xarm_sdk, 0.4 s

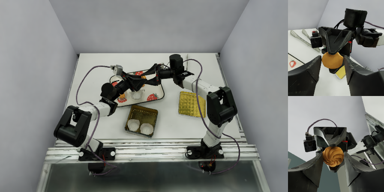R 341 38 263, 5 98 -20, -49 -15 -86, 42. L 337 45 267, 58 -78 24, -76 -40 52, 44. Camera -169 45 952, 50 -1 -86, -1 -100 0
right.set_servo_cartesian([341.3, 37.7, 262.7, -103.4, 28.3, -9.5])
right.set_gripper_position(428)
left.set_servo_cartesian([337.4, 44.6, 267.1, 65.1, -55.2, 57.4])
left.set_gripper_position(444)

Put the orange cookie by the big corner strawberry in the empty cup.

right.set_servo_cartesian([341.3, 37.7, 262.7, -103.2, 28.3, -9.5])
right.set_gripper_position(286)
left.set_servo_cartesian([335.6, 46.9, 265.7, 65.1, -55.2, 57.3])
left.set_gripper_position(635)
